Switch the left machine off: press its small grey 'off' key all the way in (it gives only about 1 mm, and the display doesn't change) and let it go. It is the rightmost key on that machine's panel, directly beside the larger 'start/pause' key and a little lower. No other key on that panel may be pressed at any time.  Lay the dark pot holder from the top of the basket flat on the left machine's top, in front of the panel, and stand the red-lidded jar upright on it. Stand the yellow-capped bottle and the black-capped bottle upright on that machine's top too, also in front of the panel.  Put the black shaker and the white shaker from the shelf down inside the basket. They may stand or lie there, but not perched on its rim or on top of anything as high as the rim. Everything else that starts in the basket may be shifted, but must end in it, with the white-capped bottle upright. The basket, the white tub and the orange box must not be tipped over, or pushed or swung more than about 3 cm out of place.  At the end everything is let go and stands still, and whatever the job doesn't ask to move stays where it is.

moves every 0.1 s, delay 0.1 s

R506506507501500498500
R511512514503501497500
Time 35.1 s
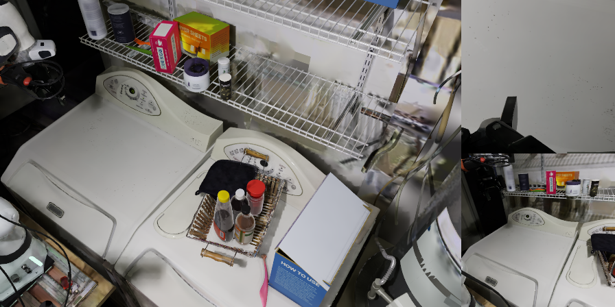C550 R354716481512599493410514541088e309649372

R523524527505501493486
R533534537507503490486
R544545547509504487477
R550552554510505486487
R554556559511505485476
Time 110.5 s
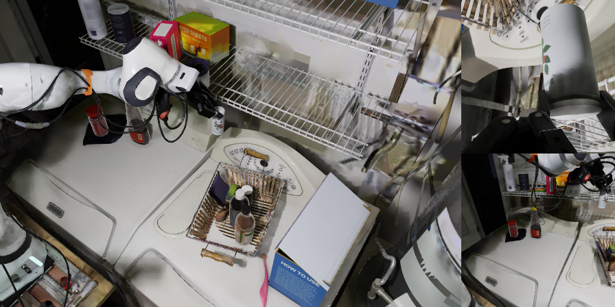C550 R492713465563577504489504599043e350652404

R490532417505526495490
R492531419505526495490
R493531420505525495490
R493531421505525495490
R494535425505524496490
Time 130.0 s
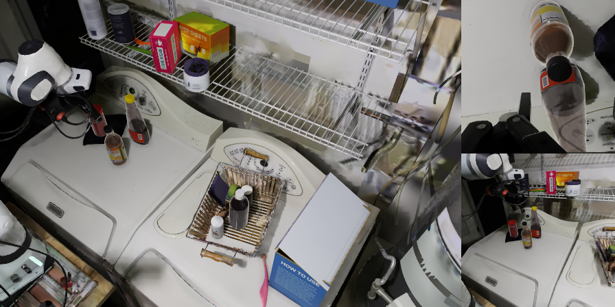C550 R381735488518596519429500570068e306649376

hold
hold
hold
hold
hold
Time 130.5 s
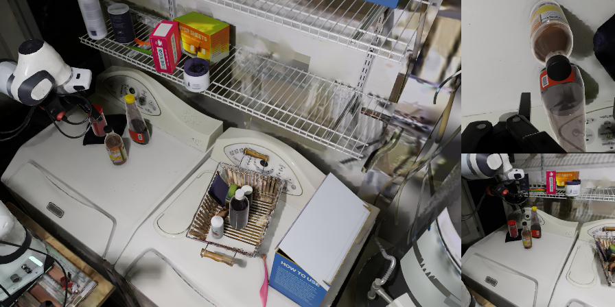C550 R381735488518596519429500570068e306649376

hold
hold
hold
hold
hold
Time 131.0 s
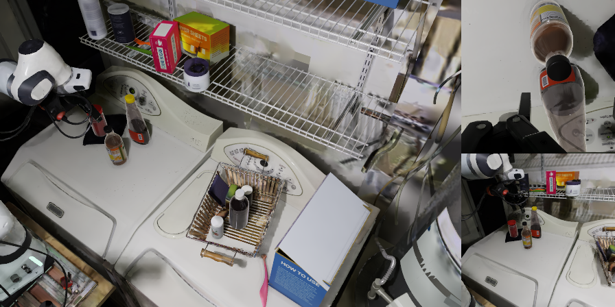C550 R381735488518596519429500570068e306649376

hold
hold
hold
hold
hold
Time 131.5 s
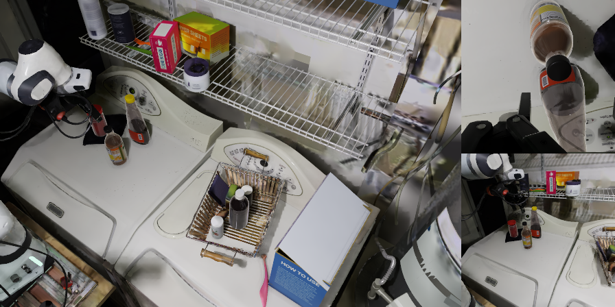C550 R381735488518596519429500570068e306649376

done
